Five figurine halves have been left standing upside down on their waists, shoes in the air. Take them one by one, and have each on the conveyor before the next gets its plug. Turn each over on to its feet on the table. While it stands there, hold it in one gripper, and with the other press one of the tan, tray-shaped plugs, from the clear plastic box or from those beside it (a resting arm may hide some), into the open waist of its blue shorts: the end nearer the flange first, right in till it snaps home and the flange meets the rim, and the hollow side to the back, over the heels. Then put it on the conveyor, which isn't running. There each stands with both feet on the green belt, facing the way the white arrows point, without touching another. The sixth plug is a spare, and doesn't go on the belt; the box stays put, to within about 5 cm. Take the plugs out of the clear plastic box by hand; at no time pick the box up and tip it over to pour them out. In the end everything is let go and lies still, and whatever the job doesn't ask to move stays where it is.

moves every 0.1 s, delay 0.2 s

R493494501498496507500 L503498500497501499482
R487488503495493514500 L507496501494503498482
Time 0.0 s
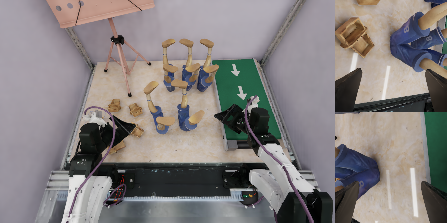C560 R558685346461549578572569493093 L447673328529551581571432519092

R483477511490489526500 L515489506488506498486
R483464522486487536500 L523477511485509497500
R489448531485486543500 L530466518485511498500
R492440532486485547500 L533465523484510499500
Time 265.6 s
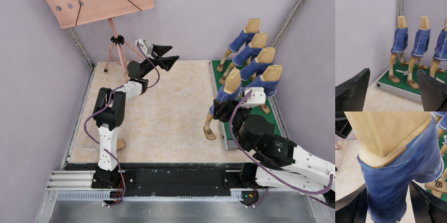C560 R547628336491505599598519508059 L501634410579455542546499411069

R565499494505535518490
R561499498506533518490
R558498504508531516490
R555494507509529516490
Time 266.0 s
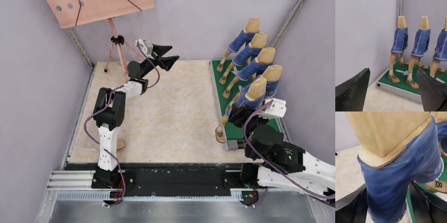C560 R565632332518504598596523481059 L501634410579455542546499411069

R548491511511525515490 L499500501
R541486514512521513490
R531488519513515511490
R523489522513512509490
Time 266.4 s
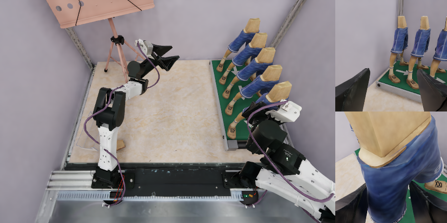C560 R585636334550503587584525451059 L501634410579455542546499411069

R512492525511507508490 L499501501
R504494526510504507490
R498494522510501507490
R497493517510500507490 L499501502
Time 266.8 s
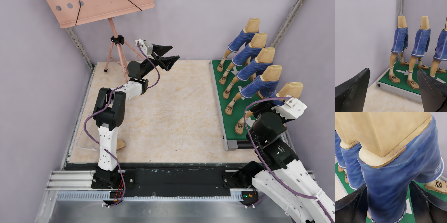C560 R596640338564503577574523437059 L501634410579455542546499411069

R496486511512500508490 L499501502
R497480507514501509490 L499501502
R497476505515501510490 L499501502
R498476505515502510490
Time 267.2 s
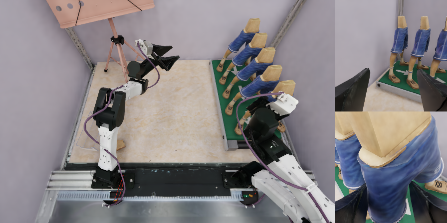C560 R596645342563506577575518437059 L501634410579455542546499411069

R498476504515502510490
R499476504515502510490
R498477504514502509490
R499477503513502508490
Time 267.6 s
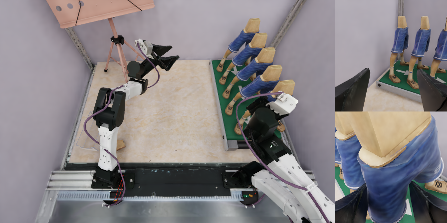C560 R595645343563506578576519437059 L501634410579455542546499411069

R500480501511502506490
R500483500508502505490 L501503500
R500489499505501503490 L501504500
R500495499 L501504500
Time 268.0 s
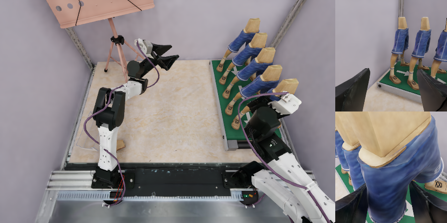C560 R595641344564503577573529438059 L501633410579454541546499411069

L501503500
R499504500 L501503500
R498504500
R498504500
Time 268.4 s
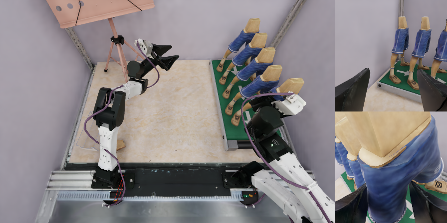C560 R596638343565501576571534438059 L501633410579454542546499411069

R499504500
R500504500
R500504500
R500503500
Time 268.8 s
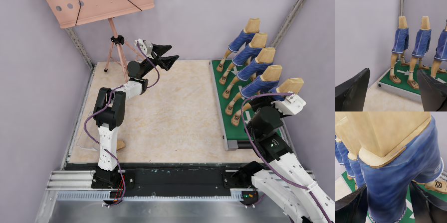C560 R595638343565501576571534438059 L501634410579454542546499411069

R500503500
R500503500
R500502500
hold
hold
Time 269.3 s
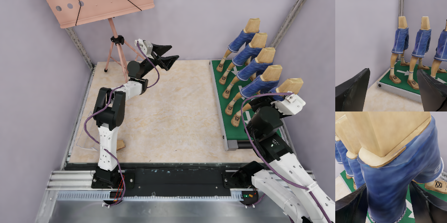C560 R595639343565501576572532438059 L501634410579454542546499411069

R499505502
R498508504498499500490
R496515507497499500490
R495523510495499500490
R495528511494499499490
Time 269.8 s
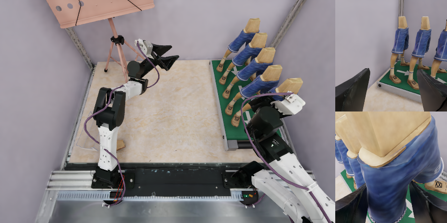C560 R595639343564502577572532439059 L501634410579454542546499411069

R496530510495499499490
R499526506
R501520503500501501490
R502513501501502502490
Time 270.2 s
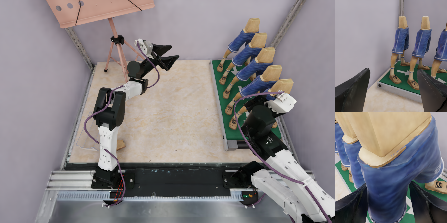C560 R593646346562506578575526439059 L501634410579454542546499411069

R502509501502503502490
R503506501502503502490
R503506500502503501490
R503505500502503501490
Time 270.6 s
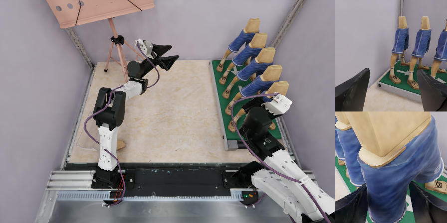C560 R593650346561507579575525439059 L501634410579454542546499411069

R503505500502502501490
R503505500
R502505500
R502505500
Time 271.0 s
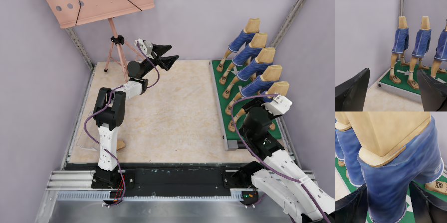C560 R593650346562507578575525439059 L501634410579454542546499411069

R501505500
R501505500
R501505500
R500506500
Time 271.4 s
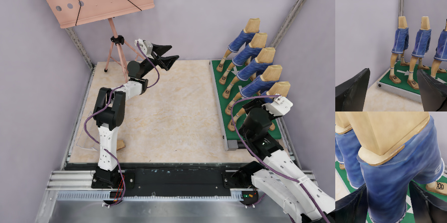C560 R593650346563505577573528438058 L501634410579454542546499411069

R500506500
R500506500
R500505500
R500505500
R500505500
R500505500
R500505500
R500505499497500499490
R500505499497500499490
R500505499497500499490
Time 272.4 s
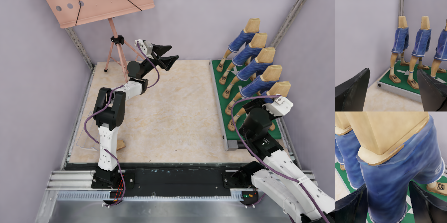C560 R594650347563505577573529438058 L501634410579454542546499411069

R500505499497501499490
R501504499497501499490
R501504499497501498490
R501504499497501498490
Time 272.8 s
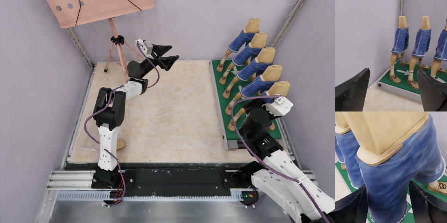C560 R593650347563505578573530439058 L501634410579454542546499411069

R501504499497501498490
R501495498501501500529
R502486498505500501529
R502486498504501501527
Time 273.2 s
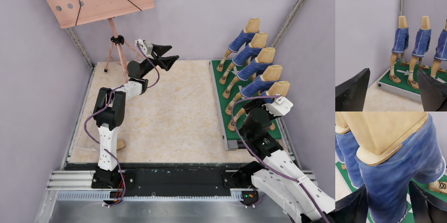C560 R593650347562505578573530439057 L501634410579454542546499411069

R502485499505501501500
R502489493502502500500
R501494487499503499500
R497494479498502500500
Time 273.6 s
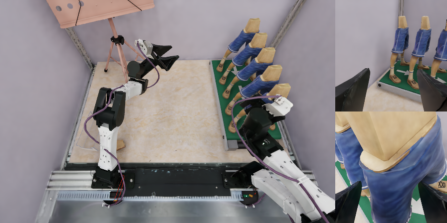C560 R593651347563506578573530439085 L501634410579454542546499411069

R494492472498501500500
R489487469499499501500
R488481469501499501500
R485469475503497502500
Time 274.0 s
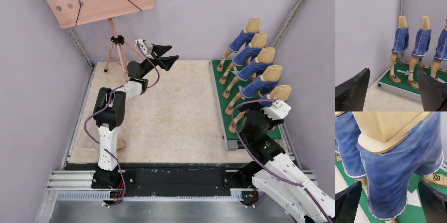C560 R592654343562509578574526438085 L501634410579454542546499411069

R485462480505495503500
R484452486506494503500
R483447491506493503500
R486452495505495502500
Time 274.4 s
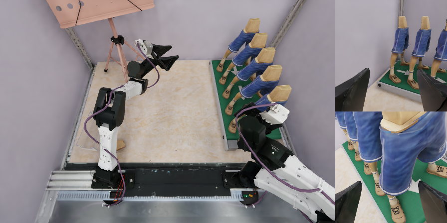C560 R583649336552511585580527447085 L501634410579454542546499411069

R490461497504497502500
R497474497503500501500
R501480497503501501500
R504483497503502501500
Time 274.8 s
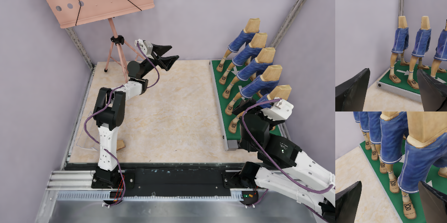C560 R577639336544510589584530455085 L501634410579454542546499411069

R504483497504502502500
R504482497504502502500
R504482497504502502500
R504484497504502502500
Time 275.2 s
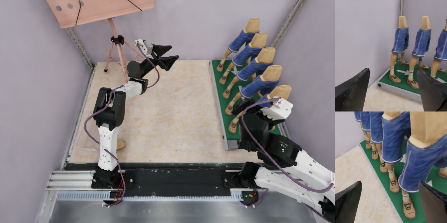C560 R576638336544511589584529455085 L501634410579454542546499411069

R503489498503501501500
R502494499
R501497500
hold
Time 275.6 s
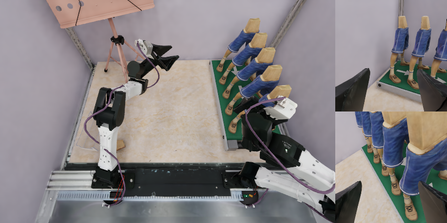C560 R577635335545508589583531454085 L501634410579454542546499411069

hold
R499502500
R499503500
R499503500
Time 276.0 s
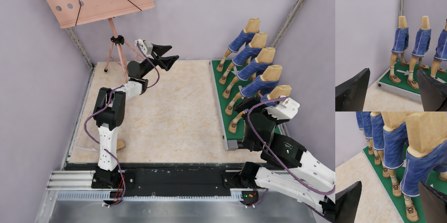C560 R578633335545508589583533455085 L501634410579454542546499411069

R499503500
R499503500
R499503500
R499503500
R499503500
R500503500
R500503500
R500502500
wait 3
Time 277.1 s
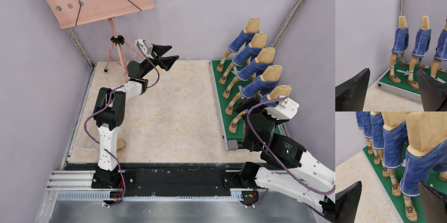C560 R578634335545508589583532455085 L501634410579454542546499411069

hold
hold
hold
hold
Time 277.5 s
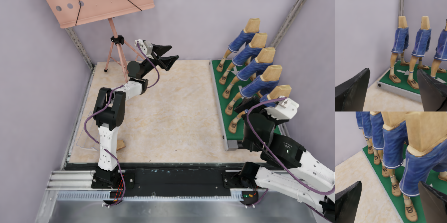C560 R578634335545508589583532455085 L501634410579454542546499411069

hold
hold
hold
hold
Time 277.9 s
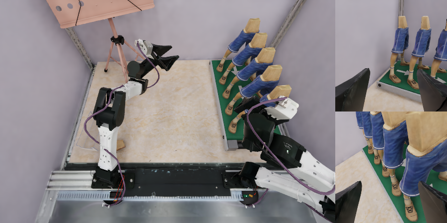C560 R577634335545508589583532455085 L501634410579454542546499411069

hold
hold
hold
hold
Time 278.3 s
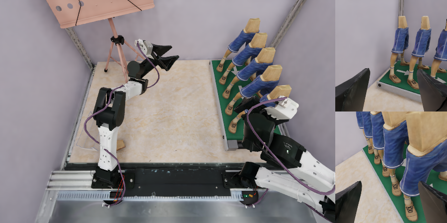C560 R577634335545508589583532455085 L501634410579454542546499411069

done
